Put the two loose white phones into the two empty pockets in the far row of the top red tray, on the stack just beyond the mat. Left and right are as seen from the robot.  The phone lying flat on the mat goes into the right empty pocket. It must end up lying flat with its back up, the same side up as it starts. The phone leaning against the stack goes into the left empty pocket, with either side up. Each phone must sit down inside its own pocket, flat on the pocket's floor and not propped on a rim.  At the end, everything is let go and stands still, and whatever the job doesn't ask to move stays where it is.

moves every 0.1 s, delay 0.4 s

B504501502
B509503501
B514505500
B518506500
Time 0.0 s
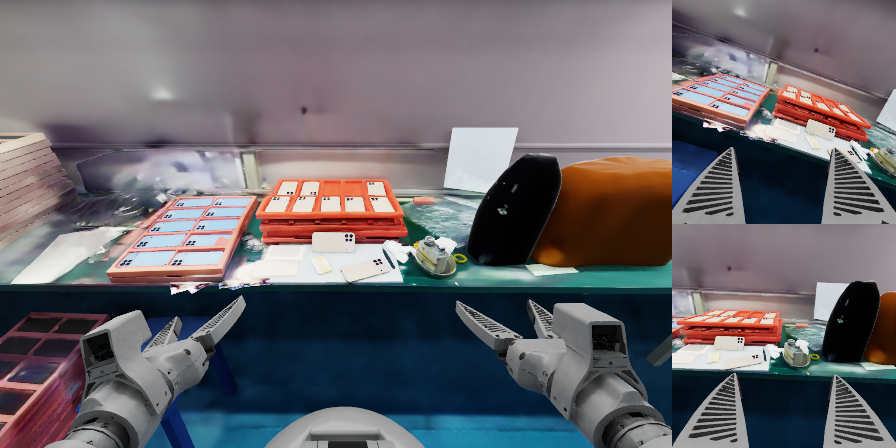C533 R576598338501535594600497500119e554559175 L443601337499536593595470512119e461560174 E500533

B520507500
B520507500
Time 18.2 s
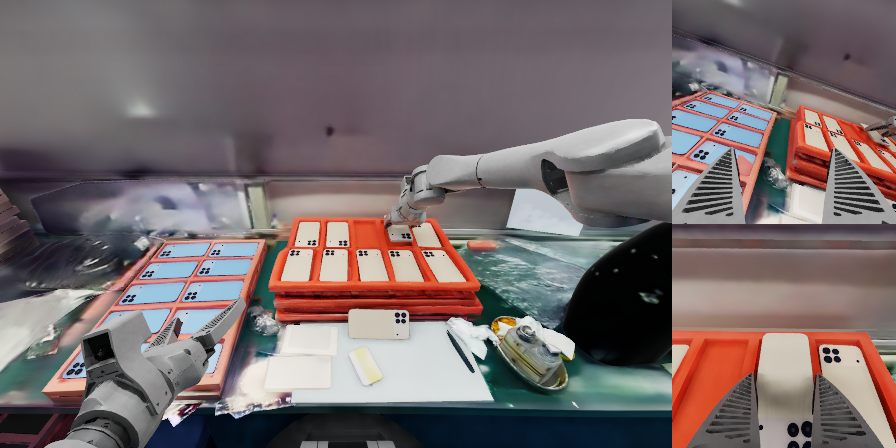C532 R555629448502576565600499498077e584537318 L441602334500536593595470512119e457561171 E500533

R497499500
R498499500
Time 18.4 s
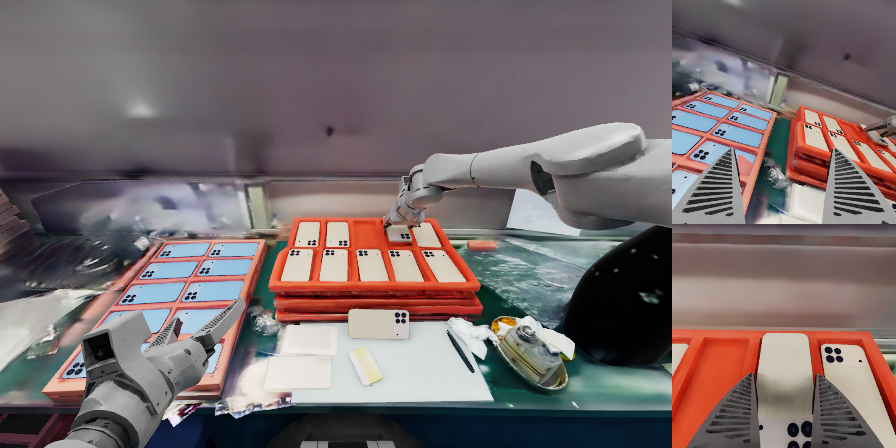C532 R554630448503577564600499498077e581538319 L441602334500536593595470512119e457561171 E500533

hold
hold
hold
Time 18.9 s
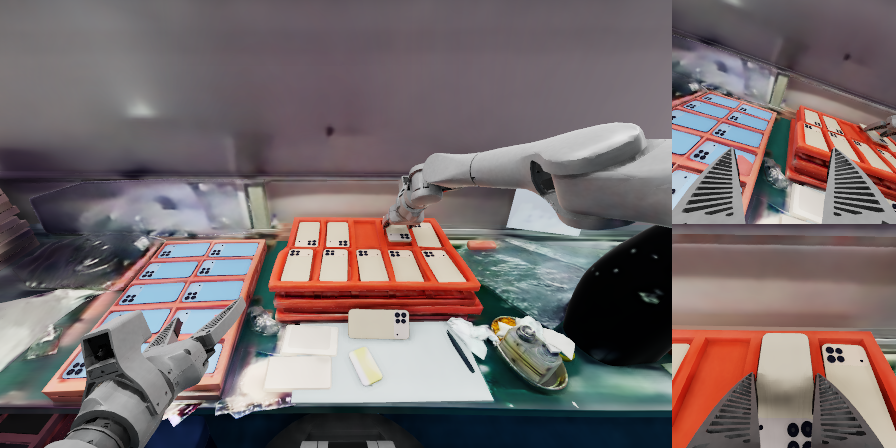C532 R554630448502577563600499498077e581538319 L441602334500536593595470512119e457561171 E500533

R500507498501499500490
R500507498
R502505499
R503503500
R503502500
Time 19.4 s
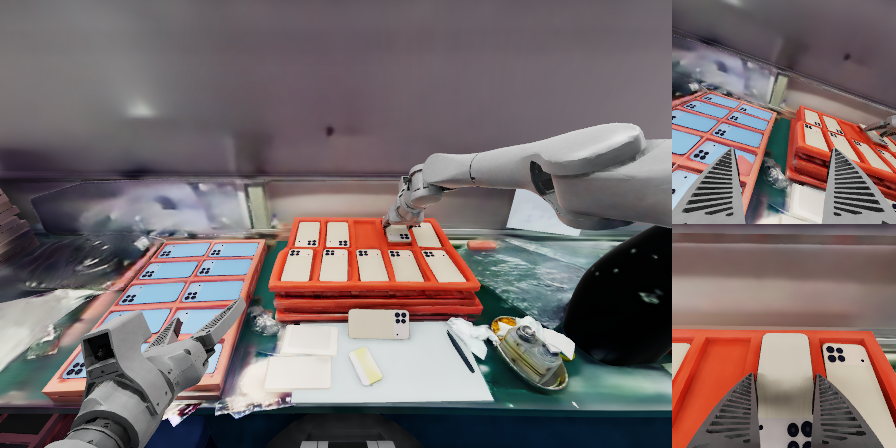C532 R553631448502577563600499498077e581539319 L441602334500536593595470512119e457561171 E500533

R503501501501500499514
R503501501501500499514
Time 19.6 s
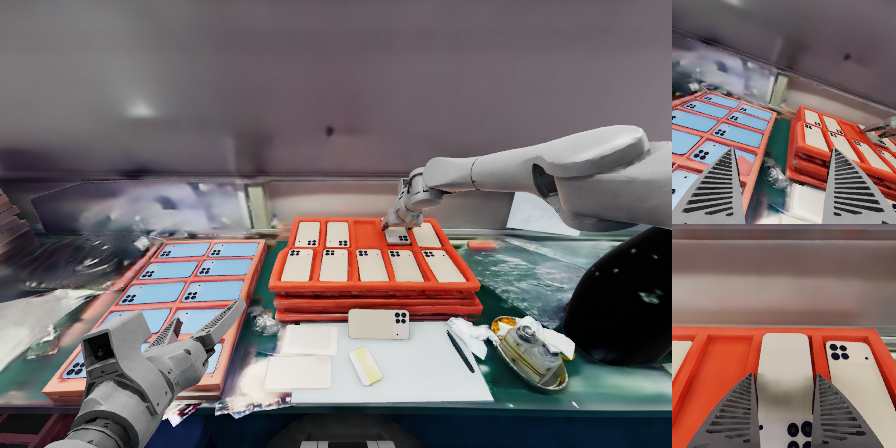C532 R553632447501577564600500499077e582539318 L441602334500536593595470512119e457561171 E500533

R503501500500500499512
R503502499
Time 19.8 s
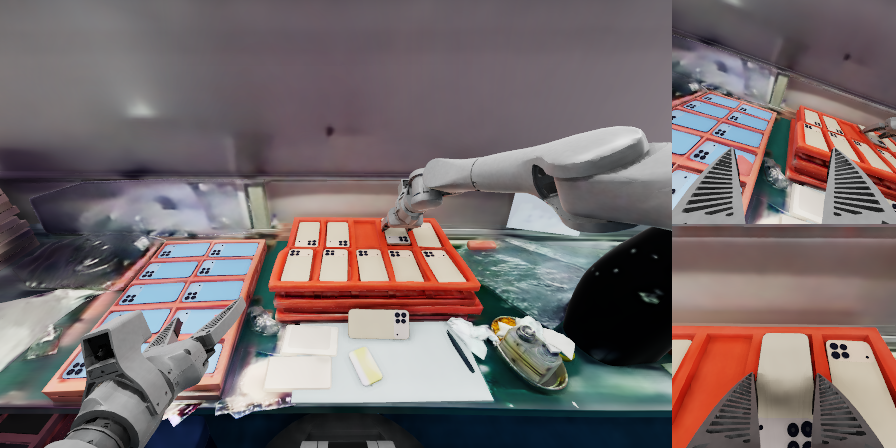C532 R553632447501577564600500499077e582539318 L441602334500536593595470512119e457561171 E500533

R502502499
R501501499
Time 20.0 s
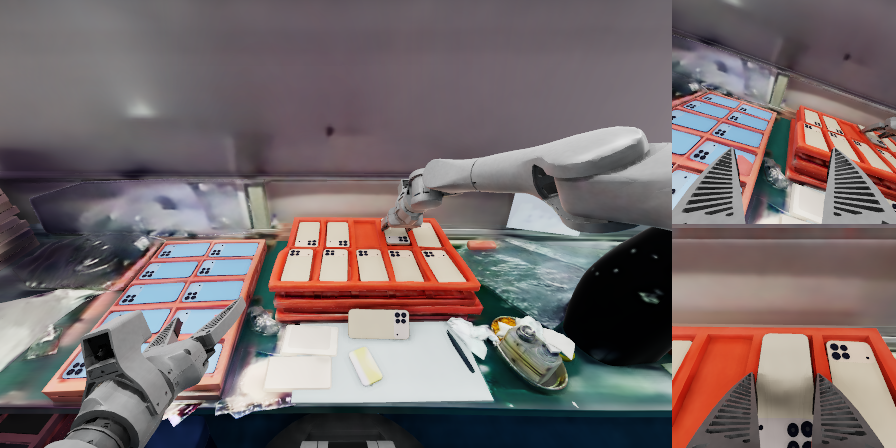C532 R552632447501577564600500499083e582539318 L441602334500536593595470512119e457561171 E500533

hold
R500490499501500500500
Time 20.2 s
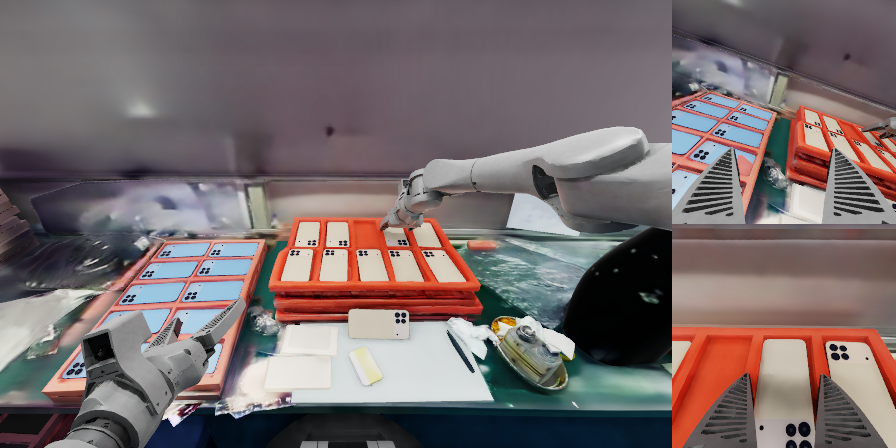C532 R553632448501577564600500499089e582539318 L441602334500536593595470512119e457561171 E500533

R500481497
R501473491508500500500
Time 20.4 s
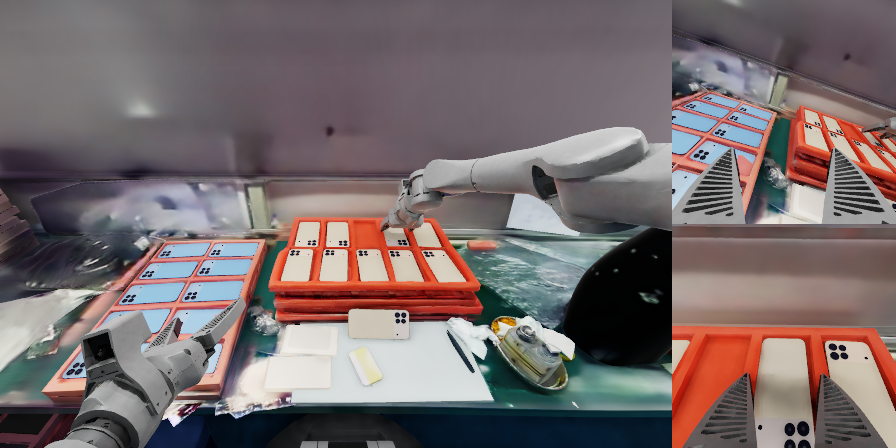C532 R553633447501577564600500499089e582539318 L441602334500536593595470512119e457561171 E500533

R500472484513501501500
R501474476515501502500
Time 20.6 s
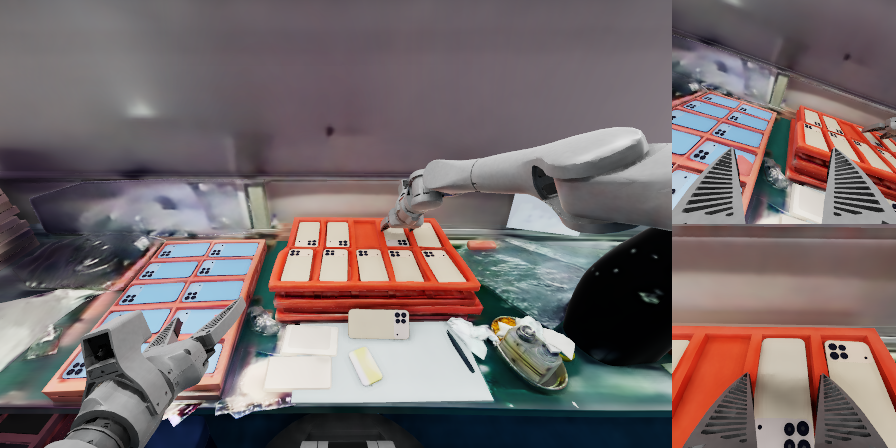C532 R553633447501577564600499499089e582539318 L441602334500536593595470512119e457561171 E500533

R502474475515501501500
R501484485509501501500e524506483
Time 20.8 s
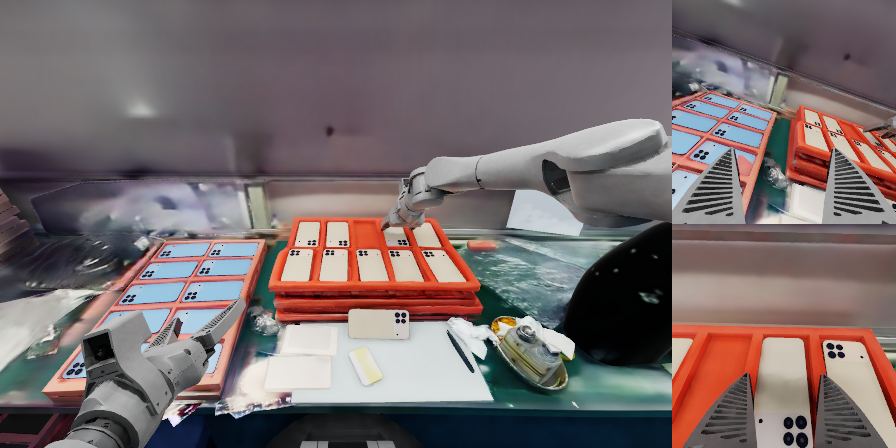C532 R553629446502576565600498499089e587536317 L441602334500536593595470512119e457561171 E500533

R500493496503500502500e509507492
R502501498
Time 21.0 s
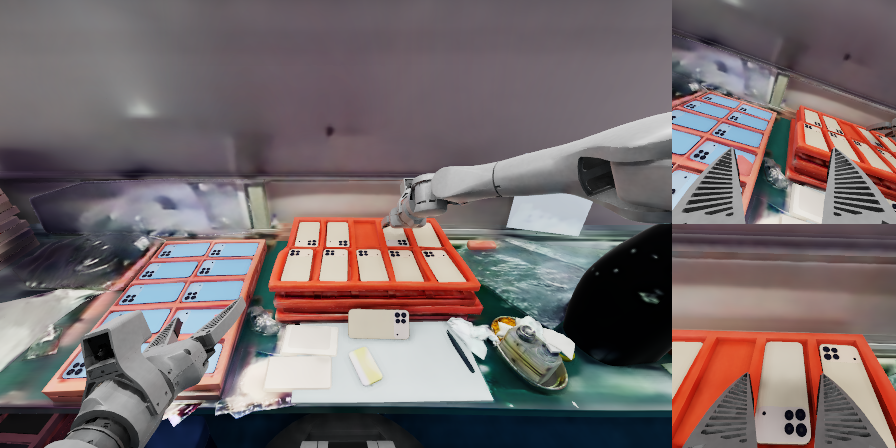C532 R553625441502569572600498499089e596534314 L441602334500536593595470512119e457561171 E500533

R500502498
hold
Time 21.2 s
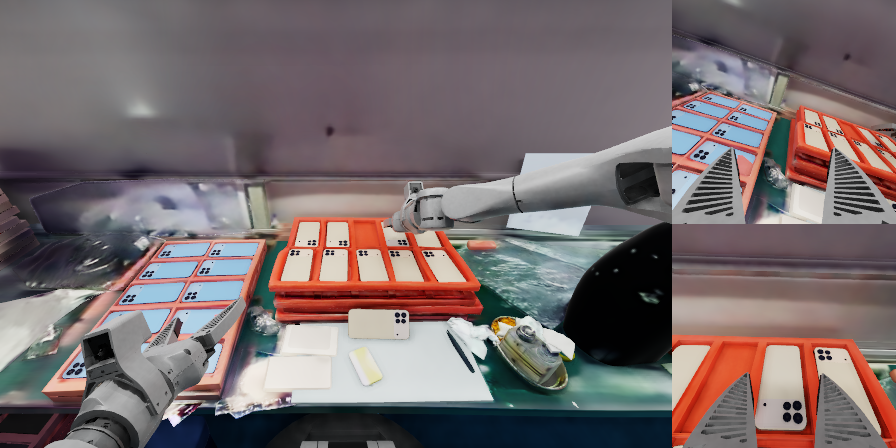C532 R553620437502562579600498498089e603534310 L441602334500536593595470512119e457561171 E500533

hold
hold
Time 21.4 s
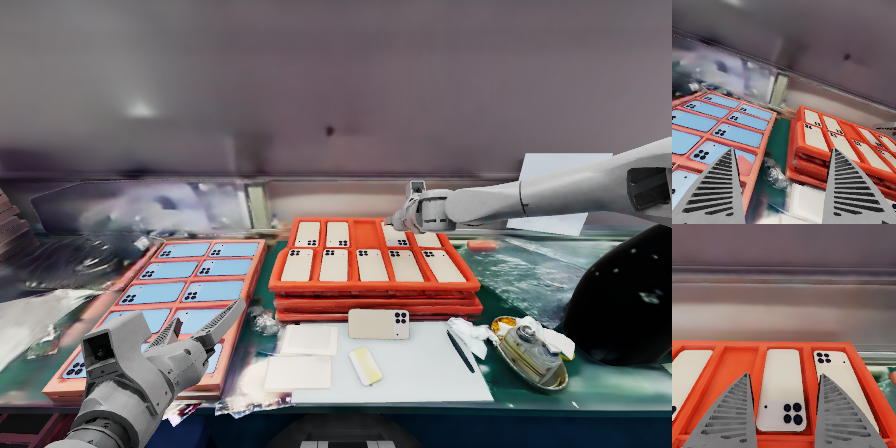C532 R553619437502560580600500498089e605535308 L441602334500536593595470512119e457561171 E500533

hold
R498499491500495500500
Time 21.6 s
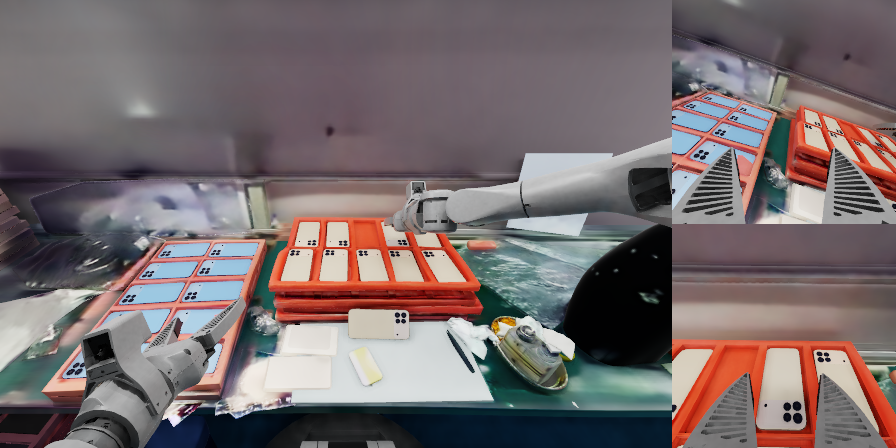C532 R553619437502561580600500498089e605535308 L441602334500536593595470512119e457561171 E500533

R496499482500489500500
R498497473501485500500
R498494469501482501500
R498494466501481501495
R499492467502481501495e529499464
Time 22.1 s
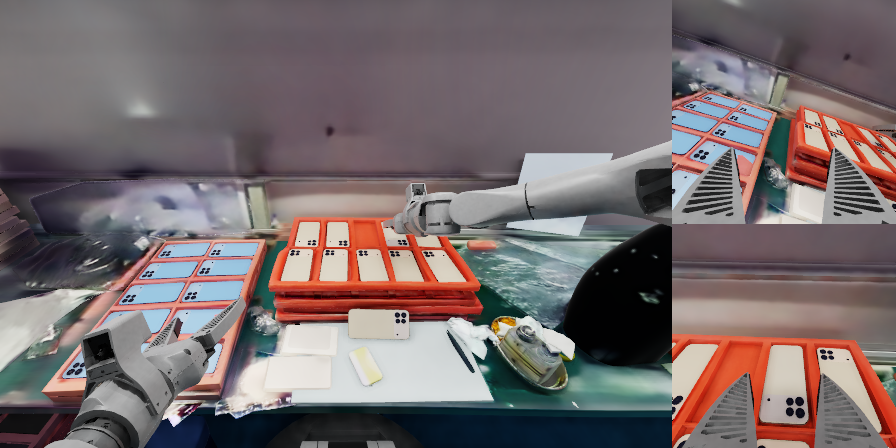C532 R552620434497561579600500504089e608534306 L441602334500536593595470512119e457561171 E500533

R497493465501480502494e525502463
R500497463500481501500
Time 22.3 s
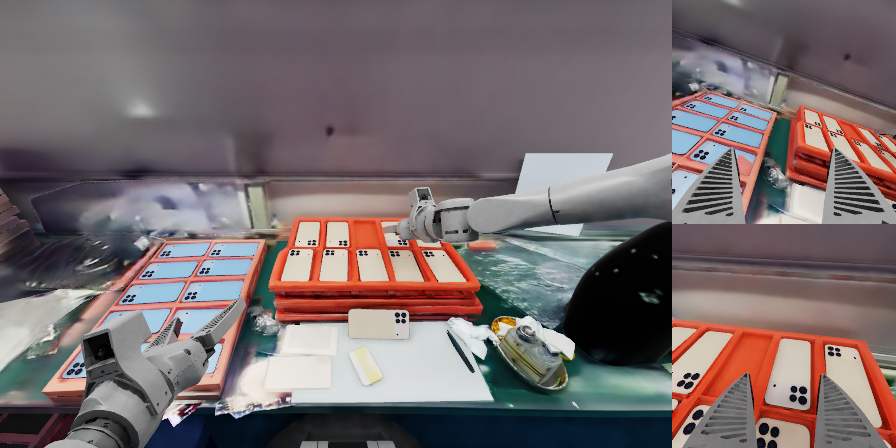C532 R550620427487560579599499517089e613532301 L441602334500536593595470512119e457561171 E500533

R500498461501481501500
R497494460502480501500
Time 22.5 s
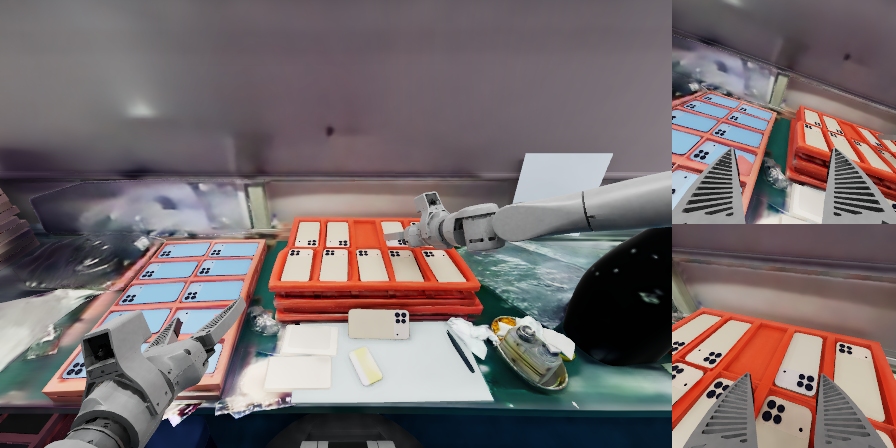C532 R549620422478560577596499528087e618531296 L441602334500536593595470512119e457561171 E500533

R496493456502481501494
R494491453502481502494
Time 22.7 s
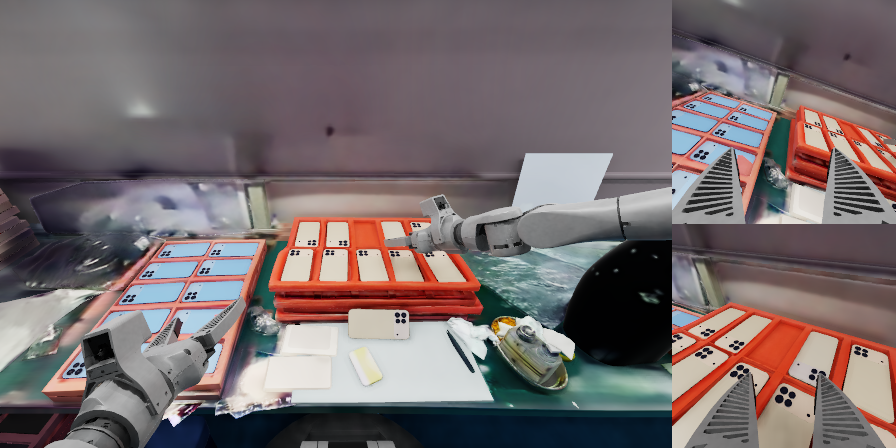C532 R547619414465559573590500543082e623532289 L441602334500536593595470512119e457561171 E500533

R493491449501482502493
R493492446502483501500
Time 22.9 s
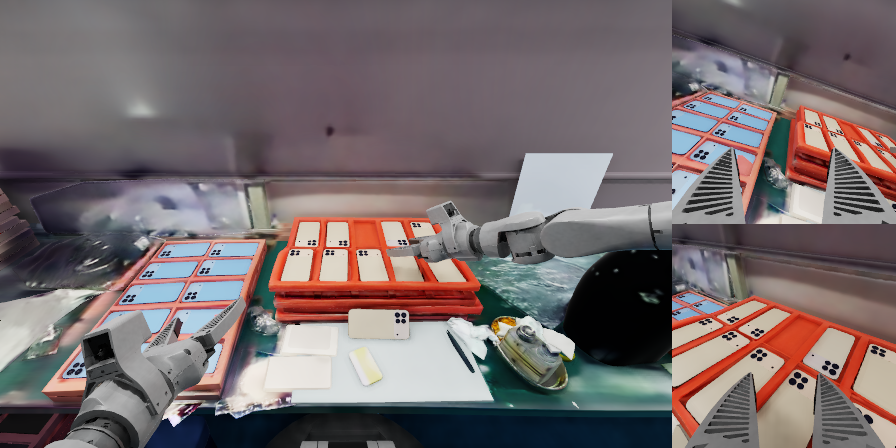C532 R546620403452559565580500559081e628532281 L441602334500536593595470512119e457561171 E500533

R494495445502484501495
R495499447501486501500
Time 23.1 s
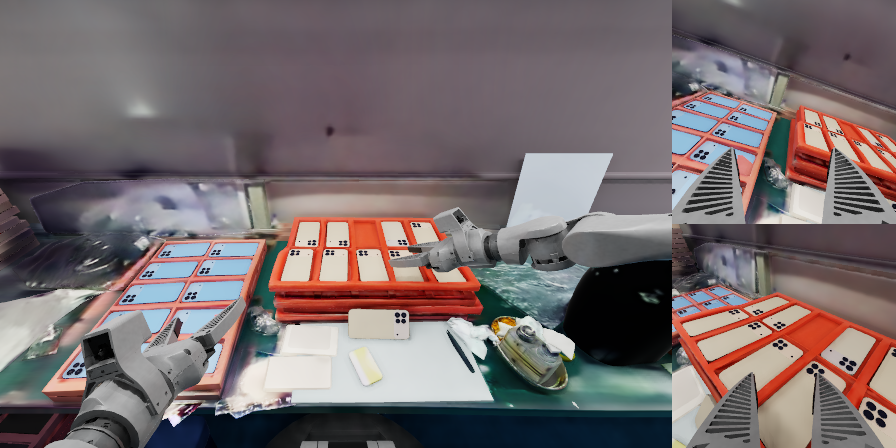C532 R545620392443558557571500571076e630532275 L441602334500536593595470512119e457561171 E500533

R503513458500489499495
R510525469500492498500
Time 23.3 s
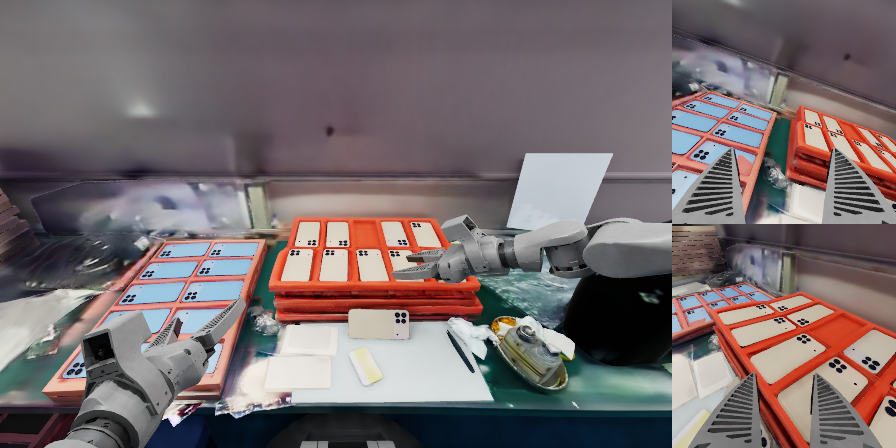C532 R543619380435558549560500580071e632532269 L441602334500536593595470512119e457561171 E500533

R517534486499495496500
R520540496498498496500
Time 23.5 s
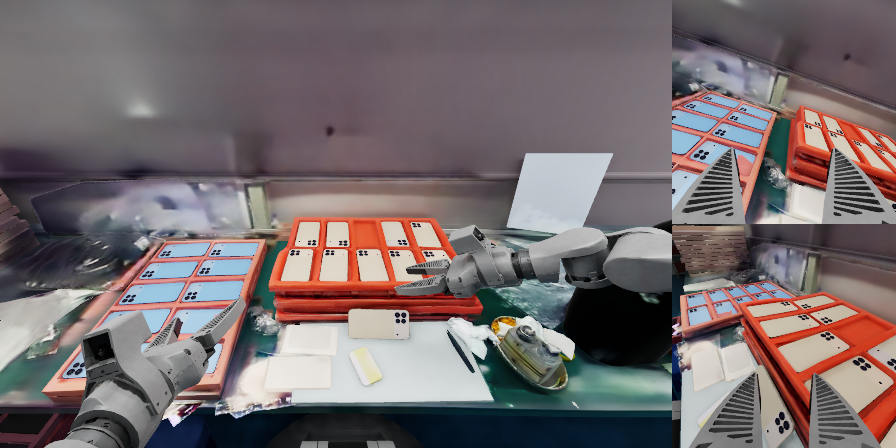C532 R542620368430558541550500587068e633534262 L441602334500536593595470512119e457561171 E500533

R520541501498499495500
R519541502497500495500
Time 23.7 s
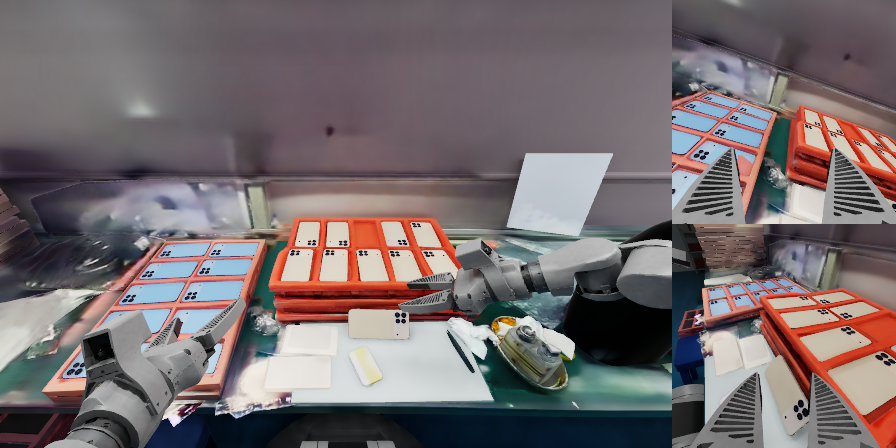C532 R542624359427559535543499590064e633534259 L441602334500536593595470512119e457561171 E500533

R514532503498500497500
R510524503499500498500
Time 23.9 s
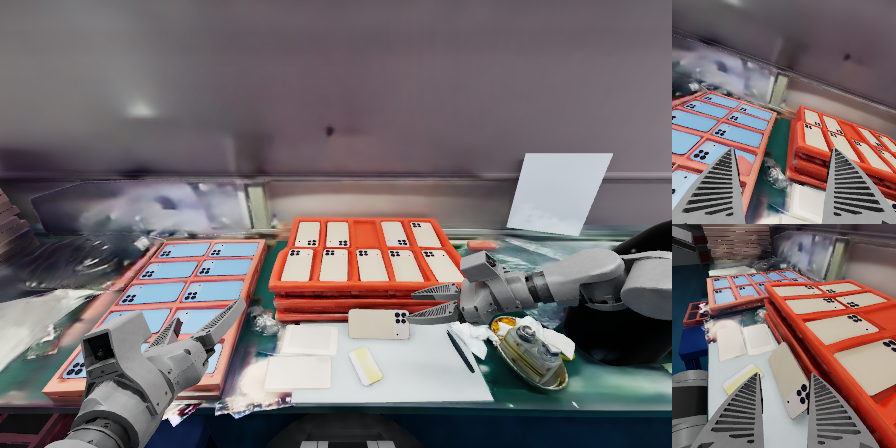C532 R546631357428561533541499591063e633535260 L441602334500536593595470512119e457561171 E500533

R505511503e497498512
R501502503e499496507
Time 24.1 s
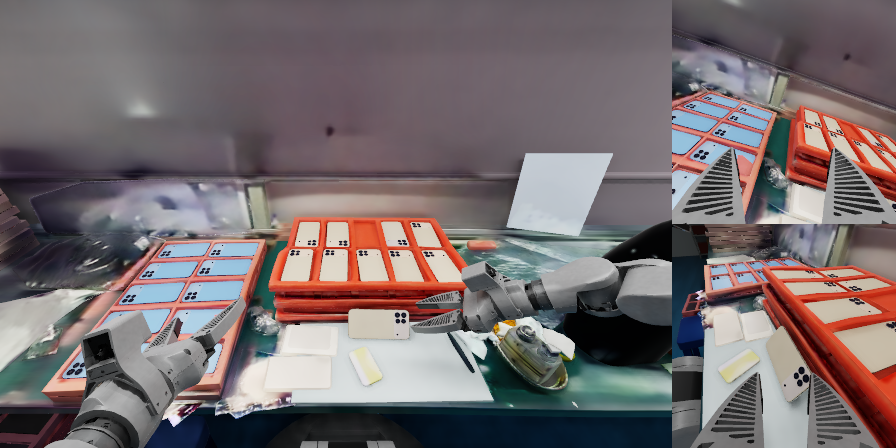C532 R551639358430565531540499592063e632535264 L441602334500536593595470512119e457561171 E500533

R499494508
R499495507
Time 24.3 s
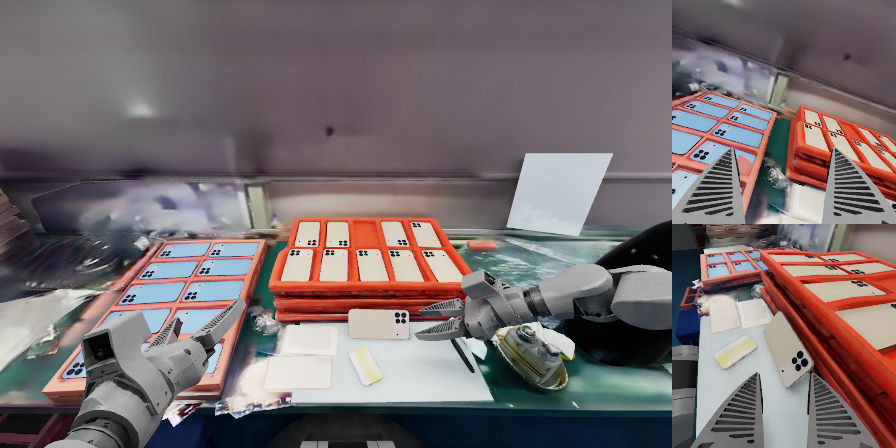C532 R553646358432567530540499592063e632536267 L441602334500536593595470512119e457561171 E500533

R499495506
R500495506
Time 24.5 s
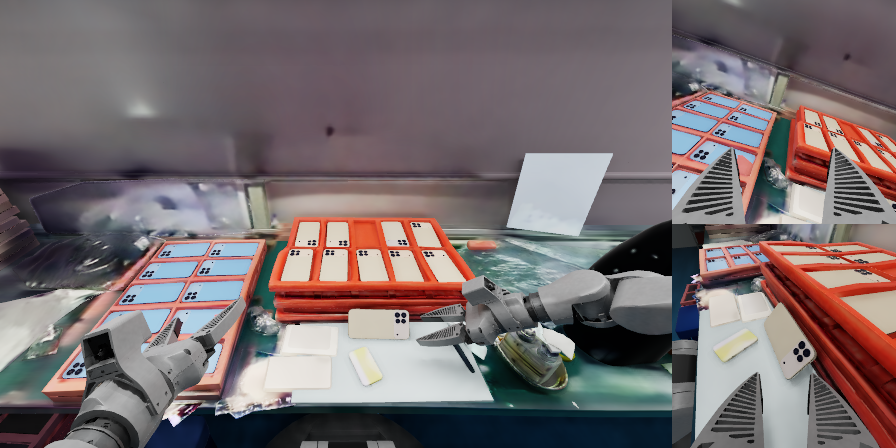C532 R554649356432568529540500592063e631536269 L441602334500536593595470512119e457561171 E500533

R500497504
R500498503
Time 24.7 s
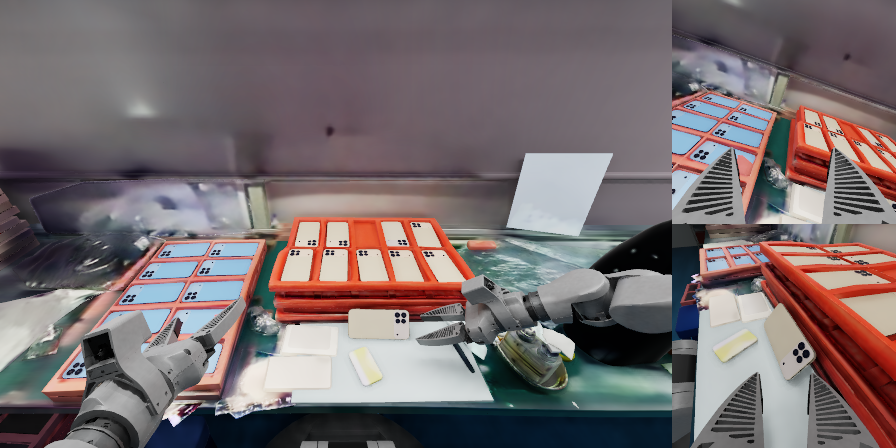C532 R554649357432568529540500592063e631535270 L441602334500536593595470512119e457561171 E500533

hold
hold
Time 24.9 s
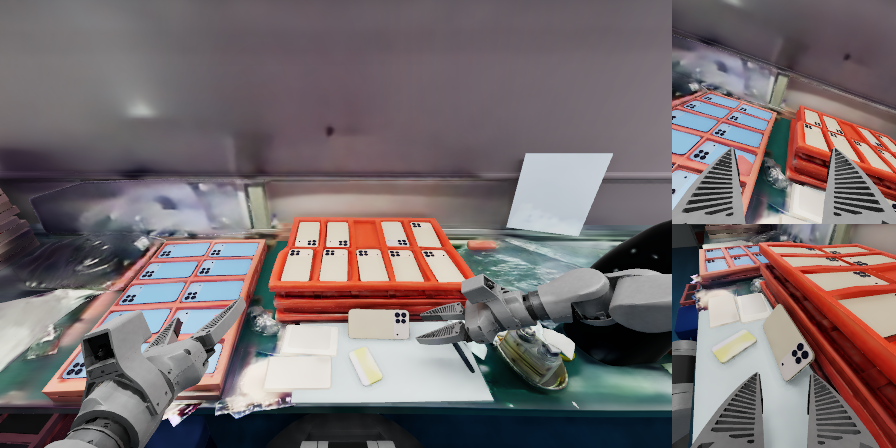C532 R554648357432567530540500592063e631535270 L441602334500536593595470512119e457561171 E500533

hold
R497510504
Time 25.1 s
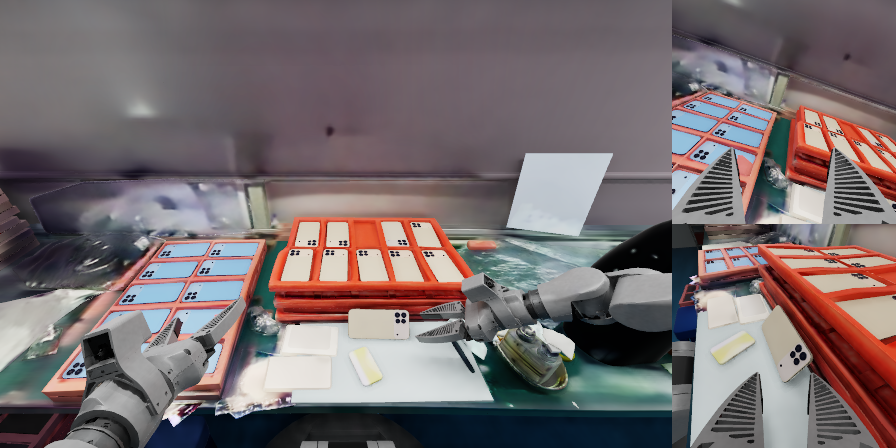C532 R554648358432567530540499592063e631535270 L441602334500536593595470512119e457561171 E500533

R494521507
R491530503
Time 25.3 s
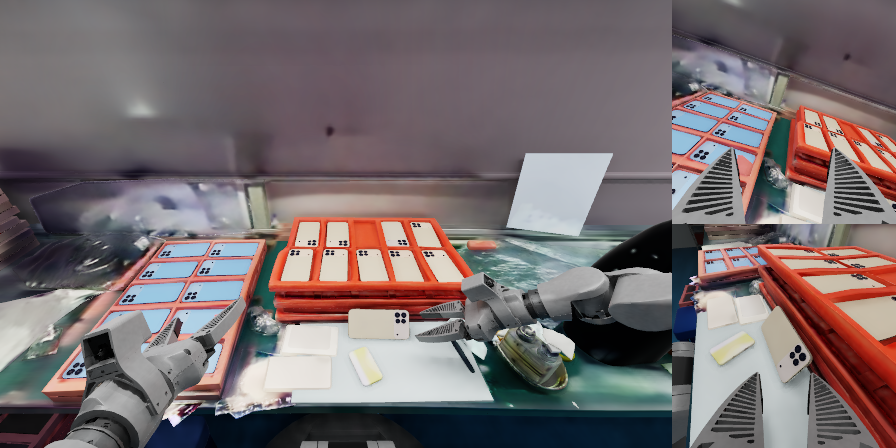C532 R554648358432567530540499592063e631535270 L441602334500536593595470512119e457561171 E500533

R491532501
R488525499
R486519496
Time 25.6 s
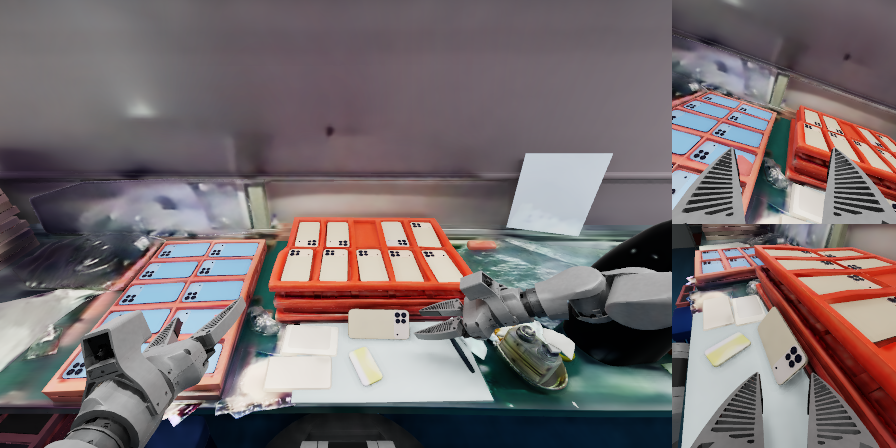C532 R554649361432566531541498591063e630536272 L441602334500536593595470512119e457561171 E500533

R486511497
R488508497
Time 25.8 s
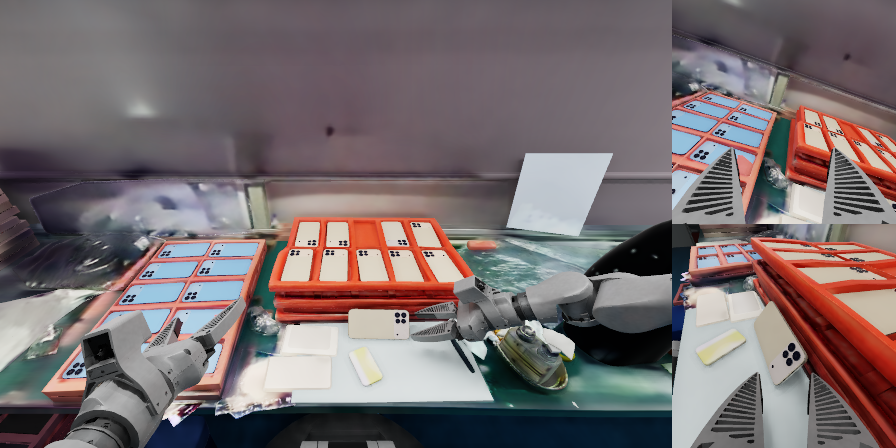C532 R552654363432566532541498591063e628539276 L441602334500536593595470512119e457561171 E500533

R491505492
R493504487
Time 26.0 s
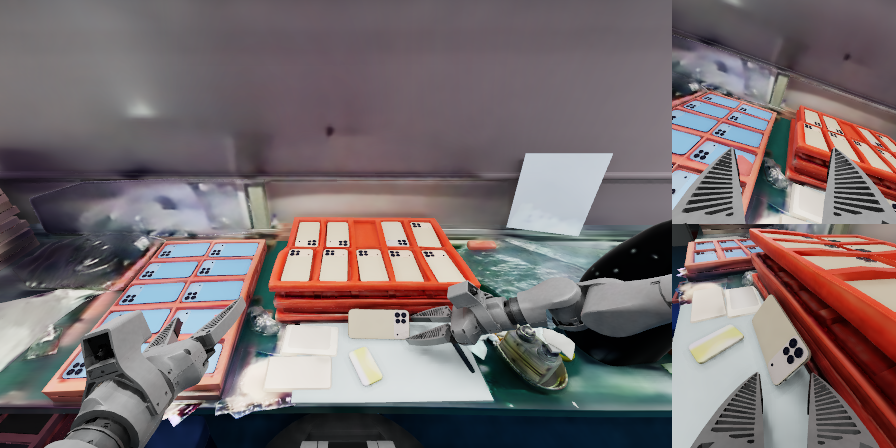C532 R550658363432567531541499591063e627541279 L441602334500536593595470512119e457561171 E500533

R496504482
R497503481
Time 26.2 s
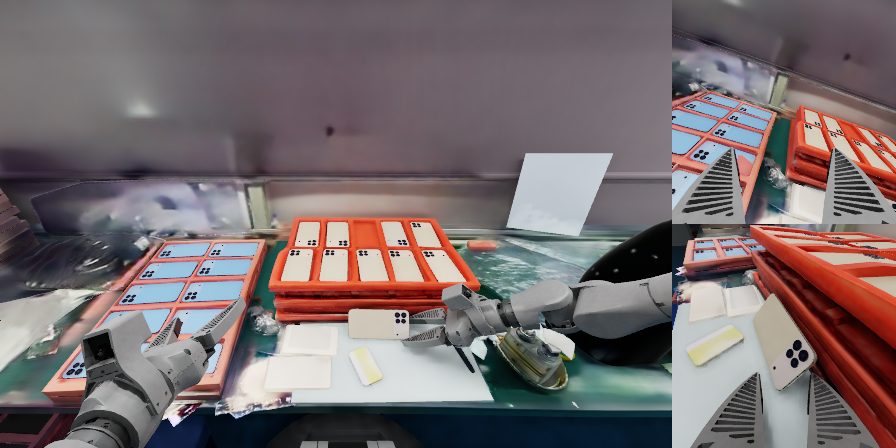C532 R547660363432567531540499591063e626542281 L441602334500536593595470512119e457561171 E500533

R498501480
R498501479
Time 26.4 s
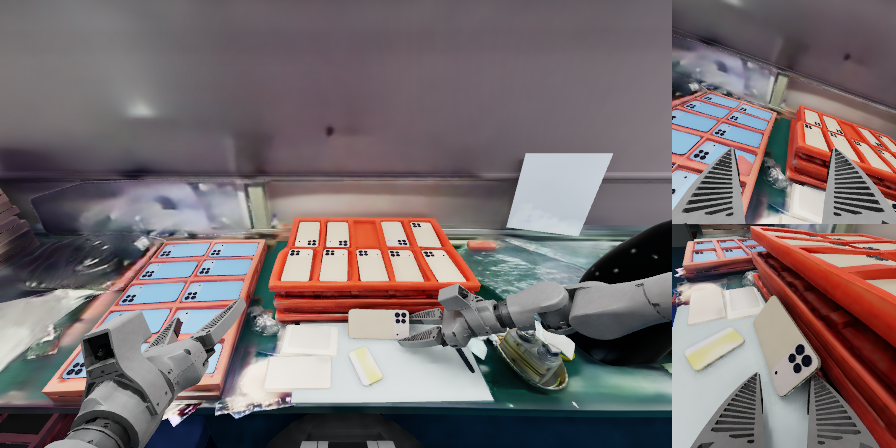C532 R545660362432566531541499591063e626542281 L441602334500536593595470512119e457561171 E500533

R498501479
R497501479
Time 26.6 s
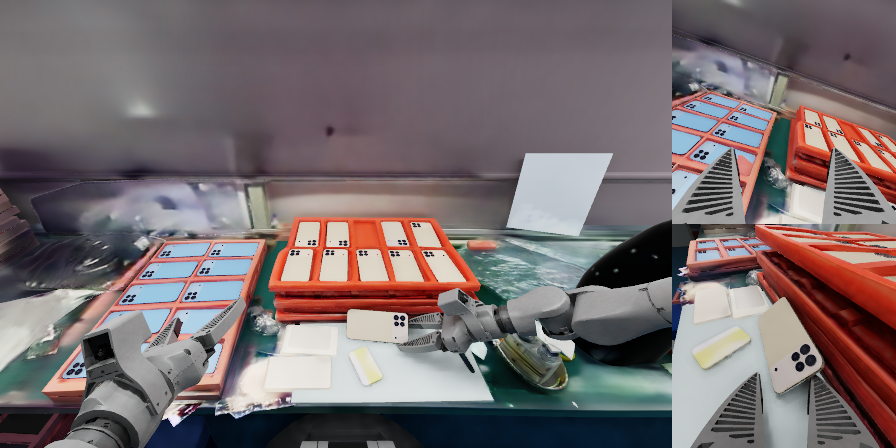C532 R545661359432566531541499591063e627542280 L441602334500536593595470512119e457561171 E500533

R501500482
R504500484
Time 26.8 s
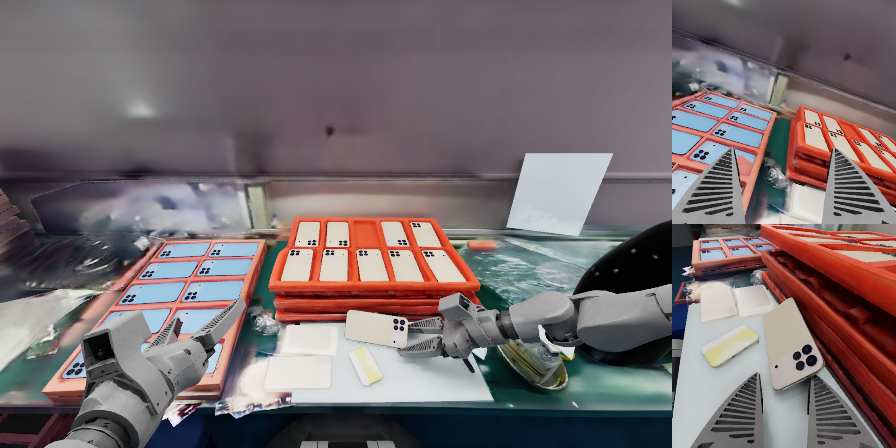C532 R544661356432567531541499591063e628541278 L441602334500536593595470512119e457561171 E500533

R510498488
R513495491
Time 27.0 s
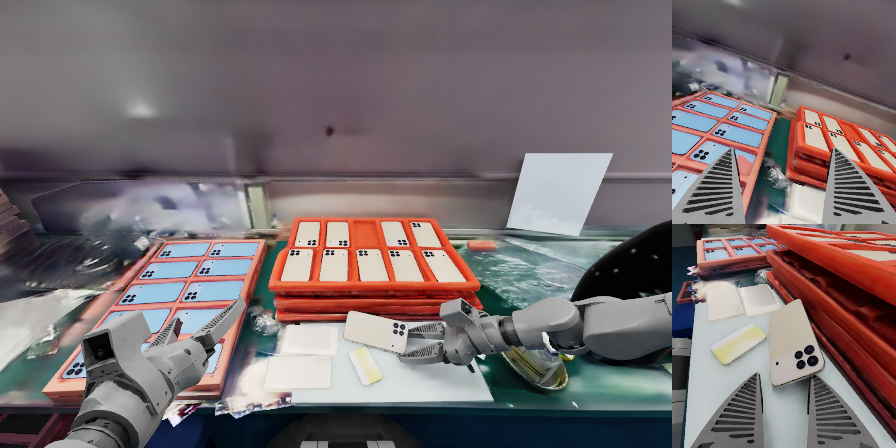C532 R543661352432567531541499591063e629540275 L441602334500536593595470512119e457561171 E500533

R506485497501500500500
R499476502502499500500
